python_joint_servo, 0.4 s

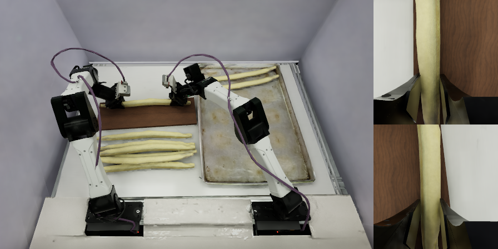R joints 31 151 129 -25 -40 -44, 489 109 41, 10 82 -56, 99 -3 13, 27. L joints 14 136 113 -66 44 101, 477 334 38, 17 -66 -73, -98 -11 -13, 27. Camera -109 45 859, 50 -1 -87, -1 -100 1
right.servo_j([0.547, 2.634, 2.255, -0.435, -0.705, -0.765])
right.gripper.move(0.027)
left.servo_j([0.245, 2.381, 1.970, -1.146, 0.764, 1.759])
left.gripper.move(0.027)

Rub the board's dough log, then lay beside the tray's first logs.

right.servo_j([0.628, 2.316, 1.722, -0.268, -0.679, -0.649])
right.gripper.move(0.012)
left.servo_j([0.287, 2.105, 1.529, -1.151, 0.745, 1.810])
left.gripper.move(0.012)
